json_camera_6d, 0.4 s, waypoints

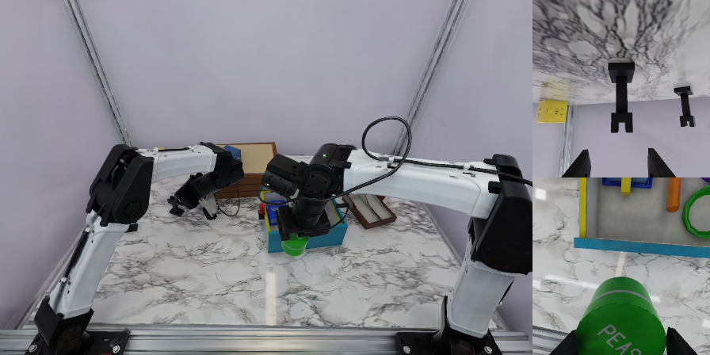R 73 136 612, -9 60 79, 98 -10 19, 61. L -266 61 805, -72 30 63, -38 60 -71, 45. Camera 658, 1 -76 -64
{"right": {"position": [0.073, 0.136, 0.612], "rotation": [-0.191, -0.792, 0.580, 0.977, -0.097, 0.190], "gripper": 0.061}, "left": {"position": [-0.266, 0.061, 0.805], "rotation": [0.587, 0.745, 0.316, -0.378, 0.598, -0.707], "gripper": 0.045}}

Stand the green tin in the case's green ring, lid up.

{"right": {"position": [0.175, 0.056, 0.656], "rotation": [-0.136, -0.852, 0.506, 0.979, -0.037, 0.201], "gripper": 0.050}, "left": {"position": [-0.266, 0.061, 0.805], "rotation": [0.587, 0.745, 0.317, -0.378, 0.598, -0.707], "gripper": 0.044}}
